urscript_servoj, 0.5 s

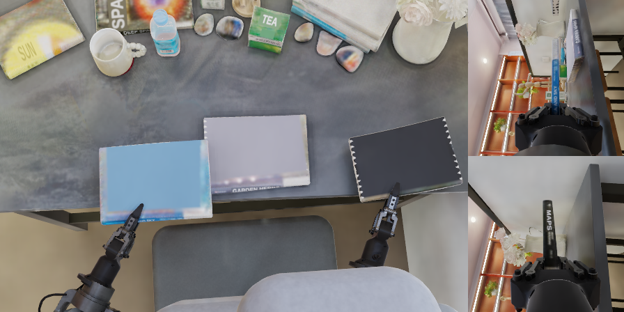R joints -106 72 13 95 127 40 -57, 281 -324 86, 91 -41 2, -1 -9 -100, 28. L joints 103 -44 -11 -91 69 -2 -54, 275 224 86, 85 -53 0, 0 0 -100, 15. Camera 117 36 1325, 20 -1 -98, -7 -100 0
servoj([-1.8573, 1.2512, 0.2195, 1.6575, 2.2186, 0.6981, -0.9869]) # right
rq_move(174) # right
servoj([1.7890, -0.7718, -0.1889, -1.5820, 1.2103, -0.0368, -0.9390]) # left
rq_move(212) # left

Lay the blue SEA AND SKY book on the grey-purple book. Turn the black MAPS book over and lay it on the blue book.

servoj([-1.9163, 1.2189, 0.2403, 1.7833, 1.9657, 0.7100, -0.7955]) # right
rq_move(255) # right
servoj([1.7521, -0.8598, -0.1183, -1.6480, 1.2784, 0.0498, -0.8256]) # left
rq_move(255) # left
